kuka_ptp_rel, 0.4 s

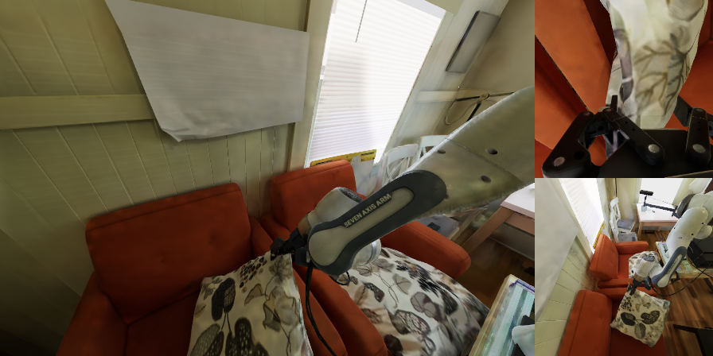R joints 40 38 3 -115 48 178 20, 533 424 -4, 28 35 -90, 37 82 43, 72. Camera 256 663 548, 73 -45 -52, -50 -86 3

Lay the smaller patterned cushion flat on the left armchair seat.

PTP_REL {A1 0.58, A2 0.06, A3 -0.51, A4 0.18, A5 1.30, A6 -0.22, A7 -0.98}
GRIP(40.4)
